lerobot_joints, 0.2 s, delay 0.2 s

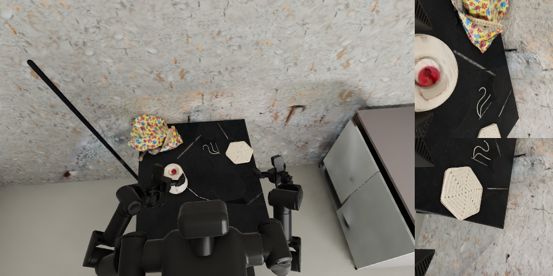R joints 5 -15 -21 -138 11 73 49, 477 -340 134, 77 23 -60, 28 -96 -1, 108. L joints -6 41 -6 -137 76 66 38, 463 139 150, 73 -28 -62, -37 -93 -1, 108. Camera -164 -20 1360, 56 -2 -83, -7 -100 -2
{"right_j1.pos": 5.1, "right_j2.pos": -14.6, "right_j3.pos": -20.7, "right_j4.pos": -138.1, "right_j5.pos": 11.1, "right_j6.pos": 73.4, "right_j7.pos": 49.1, "right_grip.pos": 100, "left_j1.pos": -6.1, "left_j2.pos": 40.6, "left_j3.pos": -6.2, "left_j4.pos": -137.4, "left_j5.pos": 75.7, "left_j6.pos": 65.8, "left_j7.pos": 38.5, "left_grip.pos": 100}

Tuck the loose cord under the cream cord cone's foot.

{"right_j1.pos": 5.1, "right_j2.pos": -14.6, "right_j3.pos": -20.7, "right_j4.pos": -138.1, "right_j5.pos": 11.1, "right_j6.pos": 73.4, "right_j7.pos": 49.1, "right_grip.pos": 100, "left_j1.pos": -7.4, "left_j2.pos": 40.1, "left_j3.pos": -8.4, "left_j4.pos": -135.6, "left_j5.pos": 73.1, "left_j6.pos": 64.9, "left_j7.pos": 37.0, "left_grip.pos": 98}
